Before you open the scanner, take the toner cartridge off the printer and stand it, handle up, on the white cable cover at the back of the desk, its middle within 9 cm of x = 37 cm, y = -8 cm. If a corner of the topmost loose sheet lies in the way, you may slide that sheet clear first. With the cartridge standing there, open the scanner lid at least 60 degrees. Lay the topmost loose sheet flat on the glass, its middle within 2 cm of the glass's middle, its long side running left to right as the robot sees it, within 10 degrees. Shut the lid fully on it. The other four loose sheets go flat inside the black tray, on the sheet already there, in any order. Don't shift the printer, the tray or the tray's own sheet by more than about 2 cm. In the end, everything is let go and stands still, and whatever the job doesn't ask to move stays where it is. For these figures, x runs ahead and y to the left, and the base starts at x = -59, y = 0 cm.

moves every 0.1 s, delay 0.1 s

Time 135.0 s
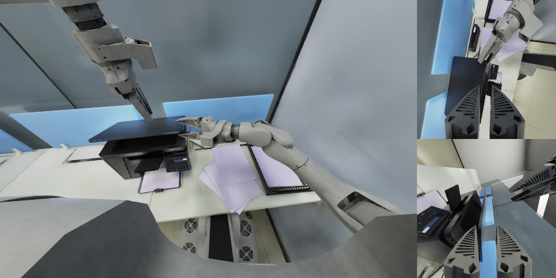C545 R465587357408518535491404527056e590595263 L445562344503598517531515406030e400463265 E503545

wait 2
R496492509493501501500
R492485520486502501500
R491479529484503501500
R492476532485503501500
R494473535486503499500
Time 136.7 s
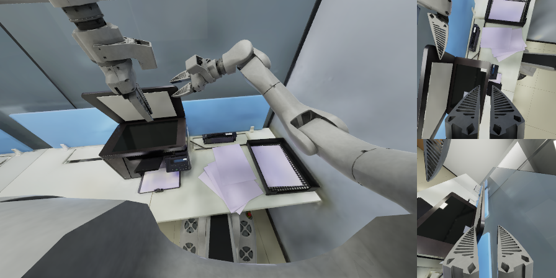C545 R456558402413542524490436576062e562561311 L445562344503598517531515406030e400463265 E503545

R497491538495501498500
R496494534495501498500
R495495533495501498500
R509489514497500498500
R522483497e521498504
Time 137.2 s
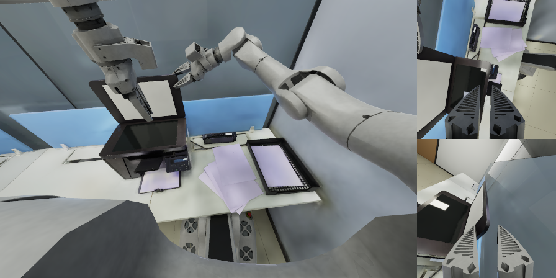C545 R456555416414546521489442581062e553541318 L445562344503598517531515406030e400463265 E503545

R528485493e537515502
R531494494
R525498494
R520497495
R514499498
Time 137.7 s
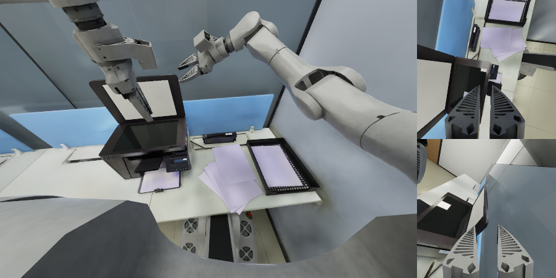C545 R466548412414546522488441580062e563542319 L445562344503598517531515406030e400463265 E503545

R510501500e516501500
R506502500e513500500
R507500504
R503501503
R502502502
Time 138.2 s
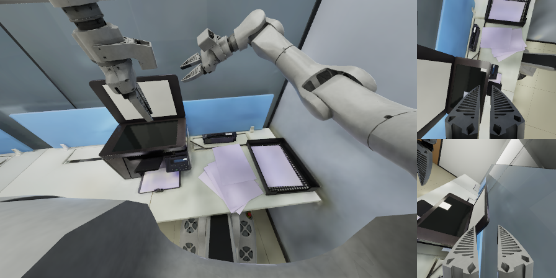C545 R468548411414546521489442581062e567543319 L445562344503598517531515406030e400463265 E503545

R502502502
R502502502
R501502502
R501501502
hold
hold
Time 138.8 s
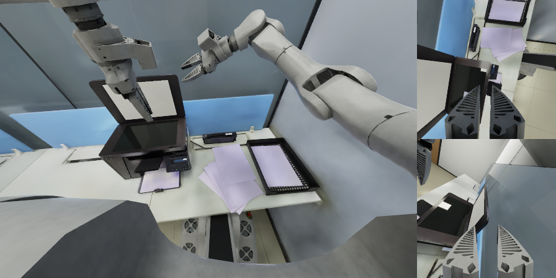C545 R469548412414547522489442581062e570544319 L445562344503598517531515406030e400463265 E503545

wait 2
R519510489506499495500
R538520479511497490500
R551530477513497488500
R551530476513497488500 Le509489494
R551528475514496487500e560508475 Le511487492
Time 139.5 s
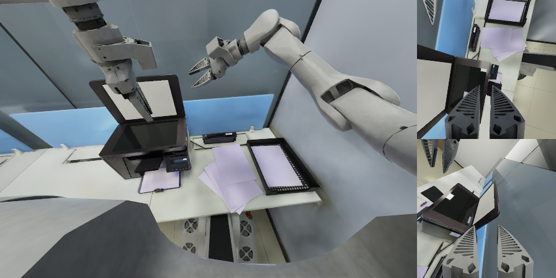C545 R484555402420554526476432569062e586550313 L445564343504599516532514406030e400463264 E503545

R551527475514496487500e560502472 L501495503
R553522476514497488500
R552525475514497488500 L499502499
R551527475514496487500 L499502499e511489493
R550528474513496487500 Le512487492
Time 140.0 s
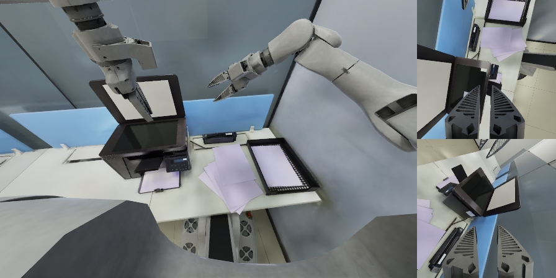C545 R506566391430562535458425551062e609552299 L445563344503599516531515406030e402461264 E503545

R548528475512496487500e540492458 L518508510502494499500
R547530476511495486500e536489458 L535525513501486497500
R546532477510494485500 L536539511499482498500
R542533478509494485500 L538542512499481499500e554480539
R539534479508493484500 L543541516500480499500e568476535
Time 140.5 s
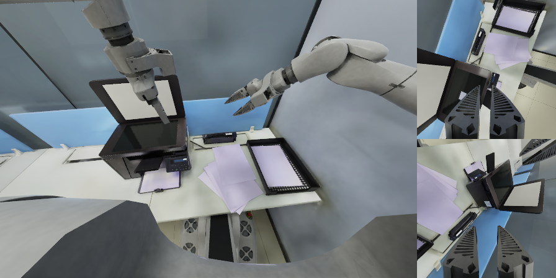C545 R530581378443570543435429529062e626549279 L461573348505598519549514414030e414457275 E503545

R537535479506492484500 L547538524503478499500e571482535
R533536481505491484500e506503483 L544537526503478499500e566492534
R531538482504491483500e502507487 L540536524503480500500
R529546478501491482500 L536537521503481500500
R529542480502491482500 L532539520503481499500
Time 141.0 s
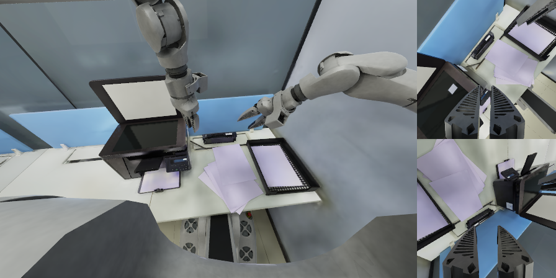C545 R546599369459581542414450513062e630549270 L486590355502598522575513435030e441454291 E503545

R528540482502491482500 L528542518504480498500e533520530
R528541481502491482500e499509492 L525544517504480499500
R528540482502491482500e499512492 L518550511503480499500
R526543479501490483500 L514552511503480498500e510538537
R526540481501490483500 L509555508503480498500e499546541
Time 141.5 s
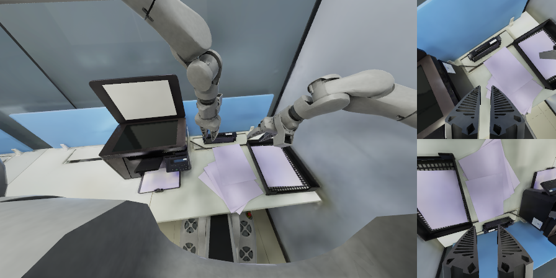C545 R560618362479588542402479497062e631551266 L502612361501596527592510461030e455467306 E503545

R526539481501491483500 L503561502502479498500
R523533484502492485500 L501563499502479498500
R520530485501493487500 L502562500503480499500e503562533
R517525487500494490500e497513492 L500561499502480499500e500568530
R513519490501495492500e496514492 L497563499501480499500
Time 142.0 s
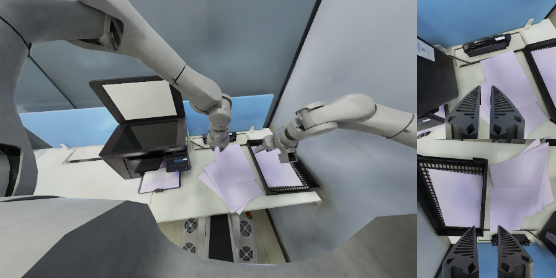C545 R571632356495590543401502485062e630554263 L510637361500595531599504489030e456490321 E503545

R508517490500497494500 L496556499502482500500
R505511492499498496500 L498548499502485500500e508556509
R503504498 L495538498502488501500e502549506
R502503499 L489535497501489502500
R502501500 L490523499500492502500
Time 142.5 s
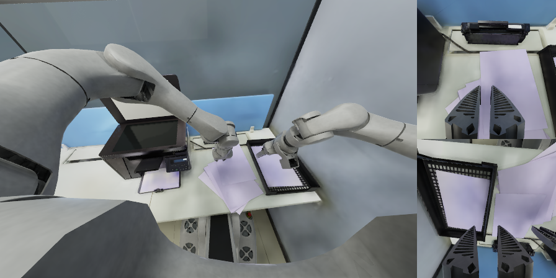C545 R573637353499590543402508481062e629558261 L515660360497594533599498514030e459516328 E503545

R503501500 L491514500501495502500
R502501500 L490507501501496503500
R502501500 L489504502501498503500e501505500
L488502503501498503500e499503500
L487503500500498503500
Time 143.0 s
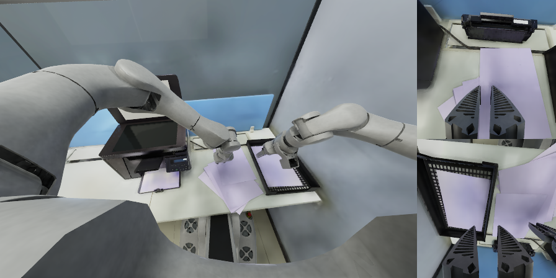C545 R574637354499590543402509481062e629558261 L516663361497594534598497517030e460522328 E503545

L488503500500498503500
L488502501500499503500
L491501501
L495500501
L497501500
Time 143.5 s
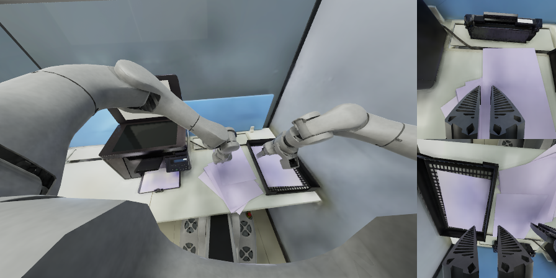C545 R574637353500590543402509481062e629558261 L513664360495594533598499518030e459522328 E503545

L498501501
hold
hold
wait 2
L499502500
L498504500
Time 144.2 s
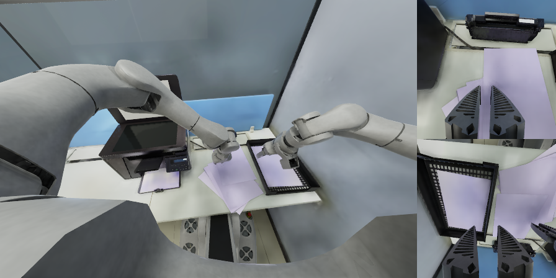C545 R574637353500590543402509481062e629558261 L512664361494594534598500518030e460522328 E503545

L499506500
L500505500500500500500
L500505499
L500505499
L500505501
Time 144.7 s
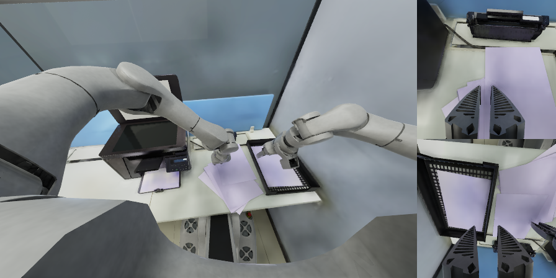C545 R574637353500590543402509481062e629558261 L511666360493594533598500519030e460523328 E503545

L501504502501500500500
L501504501
L501505500
L500505501
L502504501
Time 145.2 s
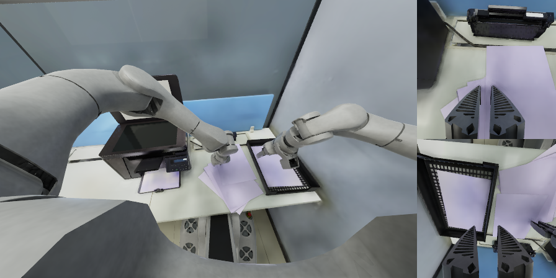C545 R574637353500590543402509481062e629558261 L510669360493594533598501519030e461525328 E503545

L502503501
L502503501
L502503501
L502503501
L500500500
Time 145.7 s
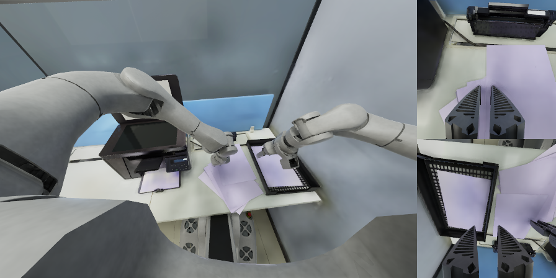C545 R574637353500590543402509481062e629558261 L510670361493594533598501520030e461526328 E503545

L500500500
L500499500
hold
hold
hold
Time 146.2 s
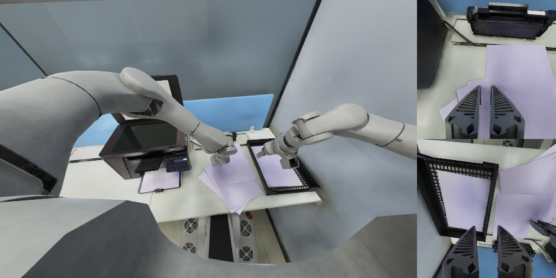C545 R574637353500590543402509481062e629558261 L510670360493594534598500519030e461526328 E503545

hold
L501500501500500500470
L501500501500499500470
L500500500500499500489
L501500499499500500493
L501500499499500500493
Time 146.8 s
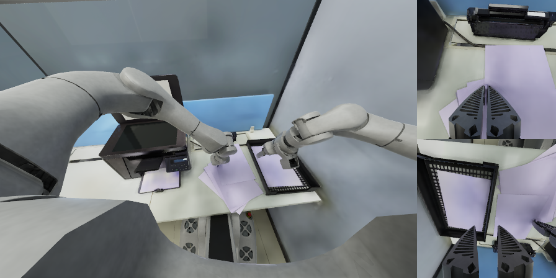C545 R574637353500590543402509481062e629558261 L510670361493594534598500519008e460526328 E503545

L500500499500500500493
hold
hold
hold
hold
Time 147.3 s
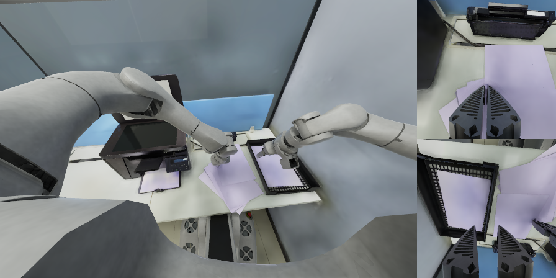C545 R574637353500590543402509481062e629558261 L510669361493594534598500519008e460525328 E503545

L502485500500501499493
L506470500500502498493
L508461501501502497493
L507461500501502497493
L506460501500502497493e480475500
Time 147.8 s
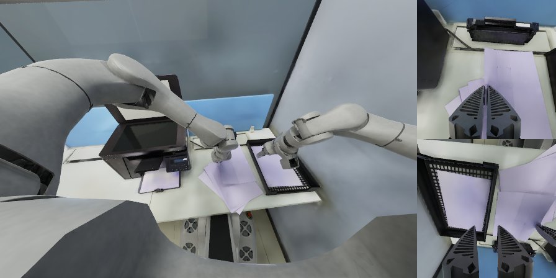C545 R574637353500590543402509481062e629558261 L513659360497594534599498516008e456518328 E503545

L506460502500502497493e479476498
L503461501500505496493
L503461501500507496493
L501459502500511496493
L500459500500513495493
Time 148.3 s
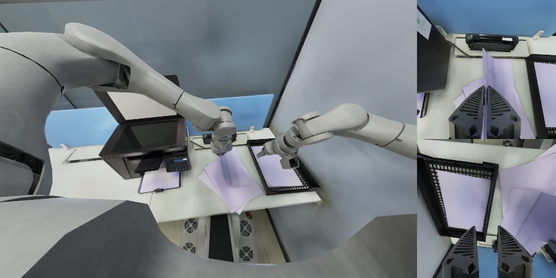C545 R574637353500590543402509481062e629558261 L515640359505594533599492508008e445505326 E503545

L496458500499516495493
L494459500499518496493
L493458501499519496493
L493458500499519495493
L492458501499518495493
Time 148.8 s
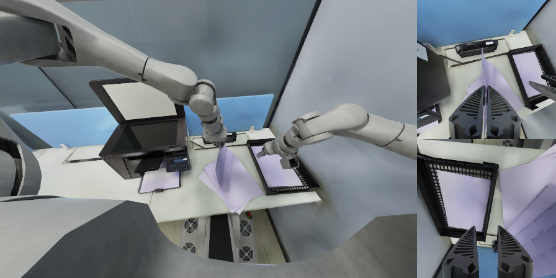C545 R574637353500590543402509481062e629558261 L513620358522594526596484478008e428490318 E503545

L492459500499518495493
L492459500499519496493
L492458500499519496493
L491458500499518496493e483498488
L490460499498518496493e486501492
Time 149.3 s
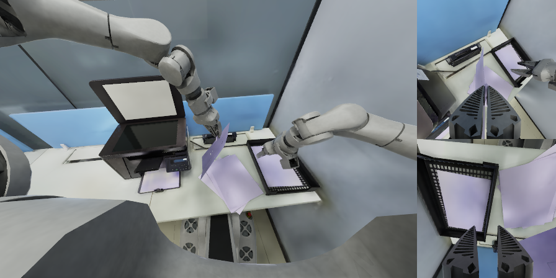C545 R574637353500590543402509481062e629558261 L510599357536592514582476447008e417482309 E503545

L484467495498517498493
L481468494499516499493
L477467495500515500493
L472469495501515502493
L465472493503513505493
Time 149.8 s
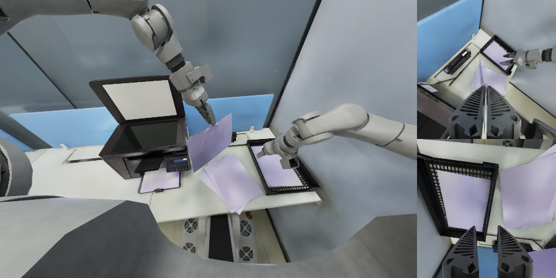C545 R574637353500590543402509481062e629558261 L502581356541591502561474425008e412480304 E503545

L459475491504511507493e489487480
L452475491506510509493e489474469
L450471492508510509493
L451470494509510509493
L451474494509510508493
